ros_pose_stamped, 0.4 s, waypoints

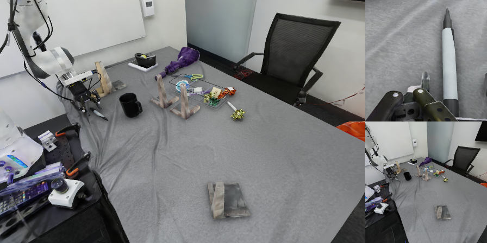R 302 189 21, 14 -67 -73, -97 -23 3, 62. Camera 263 -713 611, 40 62 -68, 81 -59 -6
pose: {position: {x: 0.3020, y: 0.1886, z: 0.0209}, orientation: {x: 0.733, y: -0.571, z: 0.281, w: 0.238}}
gripper: {position: 0.0622}

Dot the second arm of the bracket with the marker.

pose: {position: {x: 0.3069, y: 0.1884, z: 0.0207}, orientation: {x: 0.734, y: -0.566, z: 0.295, w: 0.232}}
gripper: {position: 0.0623}
